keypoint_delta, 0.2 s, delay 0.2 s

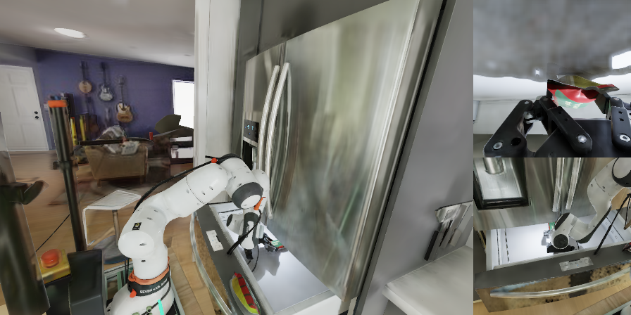R 277 765 963, 80 56 22, -24 -4 97, 61. Camera 594, 2 25 97, 100 -7 0

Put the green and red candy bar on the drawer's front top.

R473478537498486537513500457
